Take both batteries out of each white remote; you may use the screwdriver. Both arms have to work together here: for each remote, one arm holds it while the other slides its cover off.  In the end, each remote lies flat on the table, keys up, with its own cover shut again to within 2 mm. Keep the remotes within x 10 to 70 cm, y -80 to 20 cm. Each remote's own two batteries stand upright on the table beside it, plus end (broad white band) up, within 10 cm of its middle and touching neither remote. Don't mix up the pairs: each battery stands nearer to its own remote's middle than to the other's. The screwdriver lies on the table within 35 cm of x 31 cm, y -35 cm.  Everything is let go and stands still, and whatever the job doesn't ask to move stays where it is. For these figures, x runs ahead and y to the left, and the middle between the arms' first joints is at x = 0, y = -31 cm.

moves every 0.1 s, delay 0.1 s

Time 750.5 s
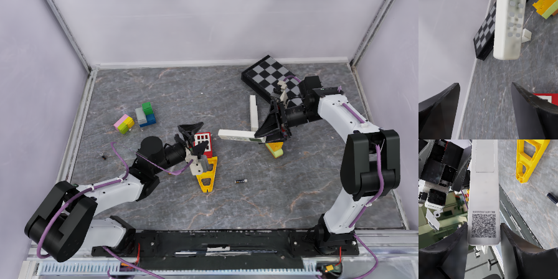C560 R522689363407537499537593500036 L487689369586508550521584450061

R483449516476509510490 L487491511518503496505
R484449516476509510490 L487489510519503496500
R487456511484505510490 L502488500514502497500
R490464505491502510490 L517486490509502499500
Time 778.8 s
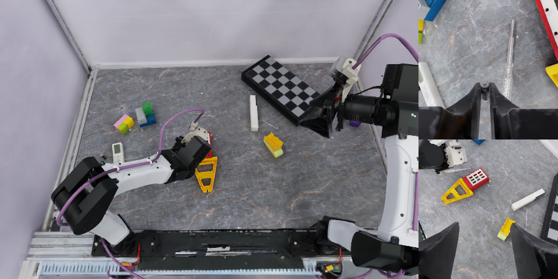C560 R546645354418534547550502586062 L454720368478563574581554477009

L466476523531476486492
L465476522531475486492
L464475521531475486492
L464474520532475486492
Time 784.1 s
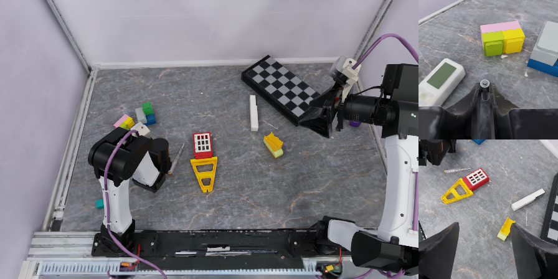C560 R546645354418534547550502586062 L415727383431514571572503569009

L500506498
L500506498
L500506498497501501492
L501503499498501501492
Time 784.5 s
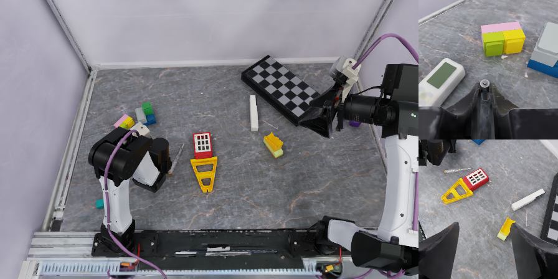C560 R546645354418534547550502586062 L415727383431514571572502570009

L502500500
L502499500499501501532
L502500500499501501532
L502499500499501501528
L503495502
L503493503503501499500
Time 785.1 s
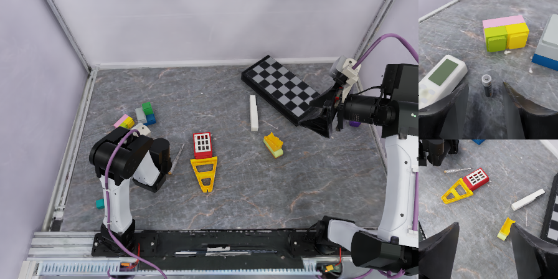C560 R546645354418534547550502586062 L415728382430515570572506570040

L503492503503501499500
L503492503504501499500
L503486503505501498500
L502480502507501497500
L501463502506501498500
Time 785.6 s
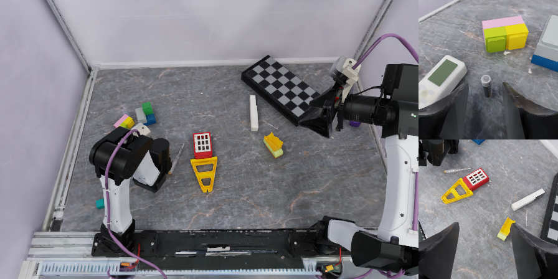C560 R546645354418534547550502586062 L415727383431514571572505569040

L501448501505500499500
L514456502500503499500
L528474503494506500500
L541495506489509501500
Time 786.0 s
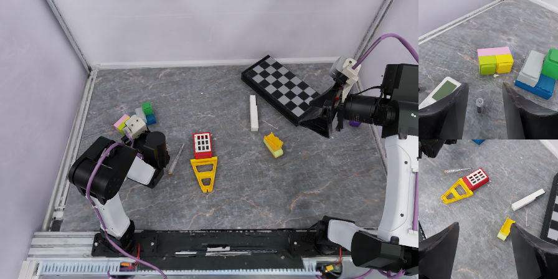C560 R546645354418534547550502586062 L417713385432511573573495568040

L532507502488507502500
L530505501489506502500
L532500502491506500500
L542494506493508499500
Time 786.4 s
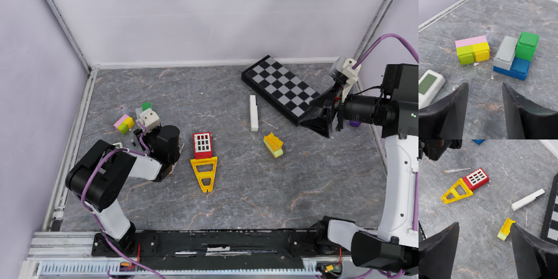C560 R546645354418534547550502586062 L428713387439518577579503561040

L533493505496506498500
L532495503495506498500
L533498503494506499500
L543495506493508498500
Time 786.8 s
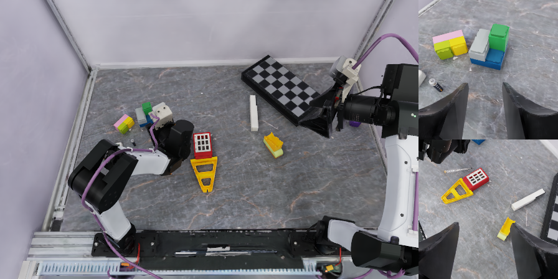C560 R546645354418534547550502586062 L441711390446523581584505555040

L534498505494507498500
L532504504492507500500
L532509503491507501500
L542507505491509500500
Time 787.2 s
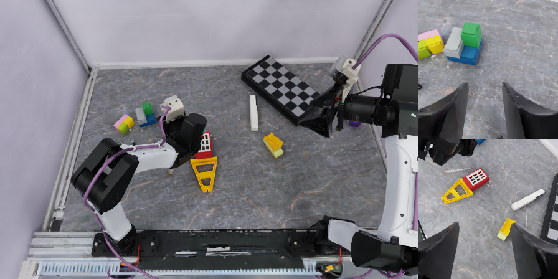C560 R546645354418534547550502586062 L452708393453527584588504548040

L535505503493507500500
L534505503493507500500
L534506504492507500500
L543505506492509499500
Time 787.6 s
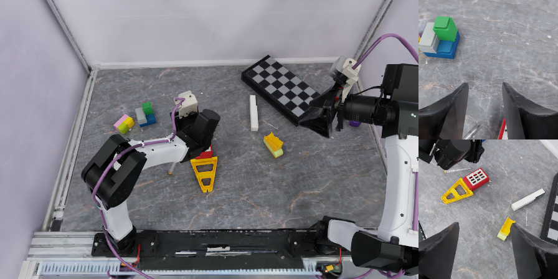C560 R546645354418534547550502586062 L462708396460532586591505541040

L534505503494507499500
L534506502493507500500
L535507503493507500500
L544506507492509499500
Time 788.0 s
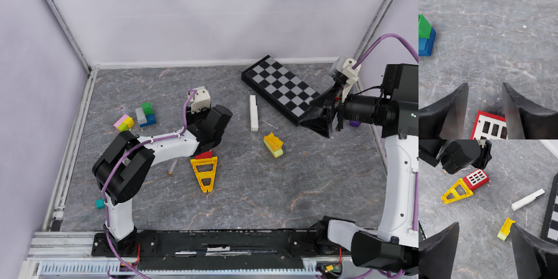C560 R546645354418534547550502586062 L475708399468538587594506532040

L535505503494507499500
L535506502493507500500
L535507502493508500500
L544507506492509500500
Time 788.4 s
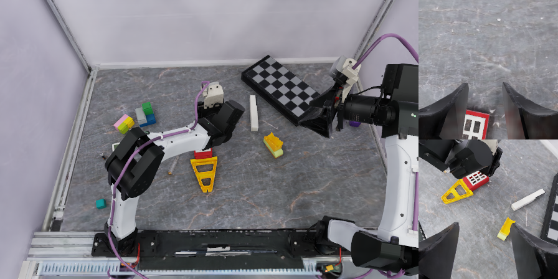C560 R546645354418534547550502586062 L485709401475542587597505525040

L534508502494507500500
L535509502493508500500
L535510501493508501500
L543509505492509500500
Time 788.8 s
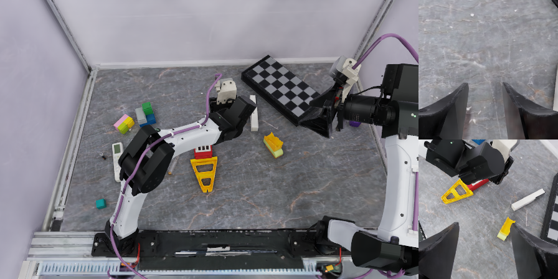C560 R546645354418534547550502586062 L497710404483547587598505517040

L535508502494508500500
L534510500493508501506
L535511500492509501506
L541509504493509501500
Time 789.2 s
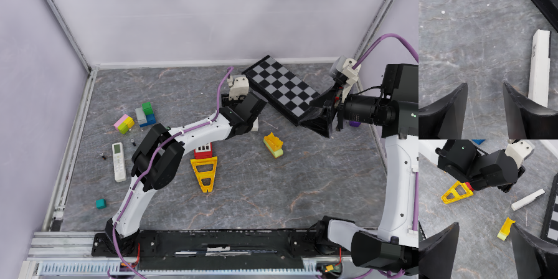C560 R546645354418534547550502586062 L508711407490552585599503510043

L534510501493508501500
L528512497493508503500
L522511497494507503500
L521508499495507503500
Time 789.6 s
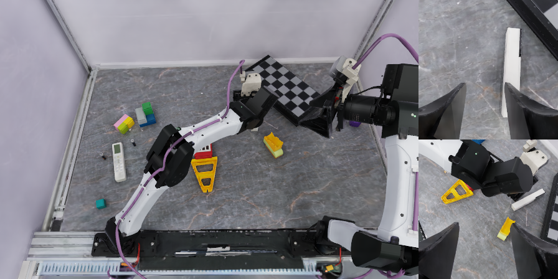C560 R546645354418534547550502586062 L519713409497556583600500503045

L519508498495506503500
L517508497496505503500
L514507496496505503500
L511508495497504503500
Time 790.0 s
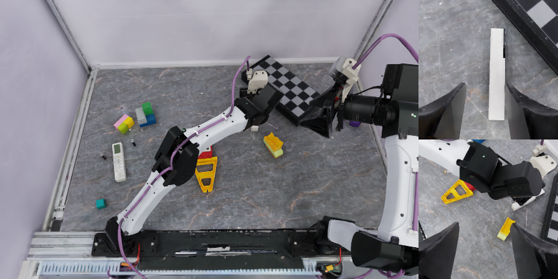C560 R546645354418534547550502586062 L525713411502558581600500498045

L510507496497504503500
L510506497497504503500
L511505497498504503500
L508505496498503503500
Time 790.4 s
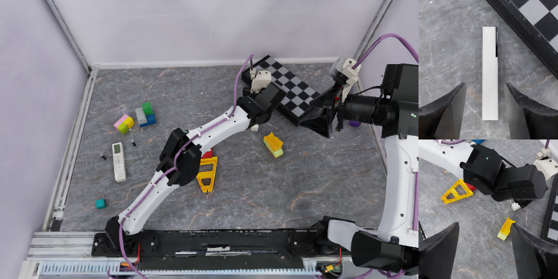C560 R546645354418534547550502586062 L528714411504559580600499496045

L505506494498502503500
L503505494498502503500
L502504495499502503500
L503504496
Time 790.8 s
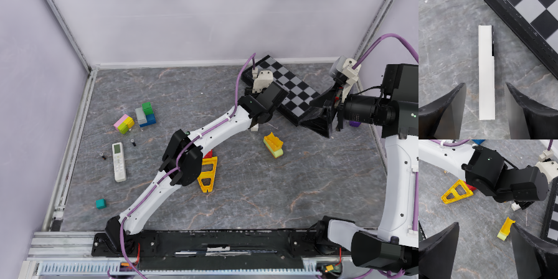C560 R546645354418534547550502586062 L529715411504561579600500495045

L503503497
L503503497
L501502498
hold
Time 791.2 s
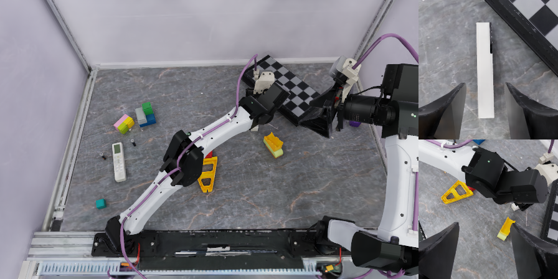C560 R546645354418534547550502586062 L530716410504561579600502493045

hold
hold
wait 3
L499511501
L499521501
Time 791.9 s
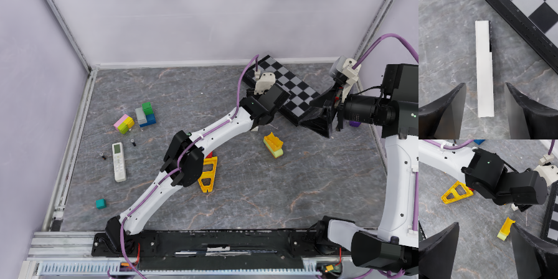C560 R546645354418534547550502586062 L530716410504561579600502493045

L499529501500498500500
L500524502
L503514505503498496500
L502511504503498497500
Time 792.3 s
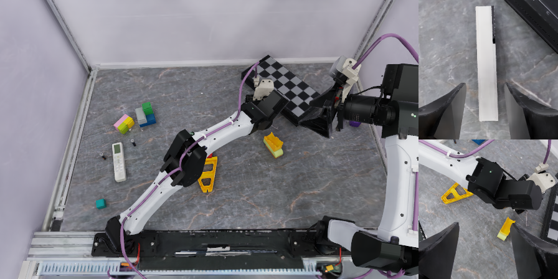C560 R546645354418534547550502586062 L529724409503563578600505493045

L501511503502498498500
L502507504503498497500
L501509504503498498500
L500513502502498499500
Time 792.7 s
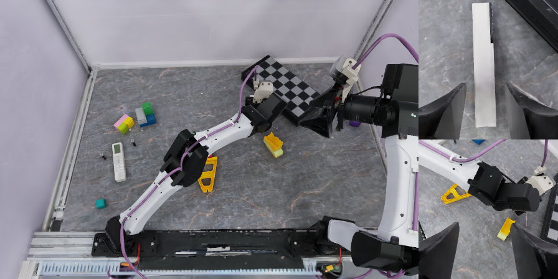C560 R546645354418534547550502586062 L530727409504562578600503493045

L499511502
L500512503502498499500
L499514502
L499511502
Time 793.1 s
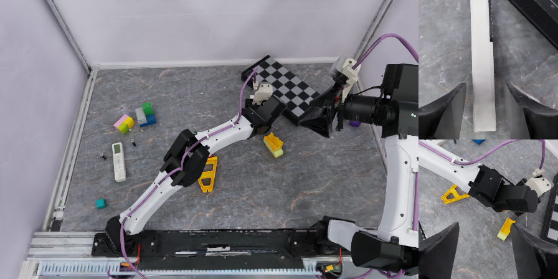C560 R546645354418534547550502586062 L530729410504561579600503493045

L498510501
L498508501
L497508501
L497507501
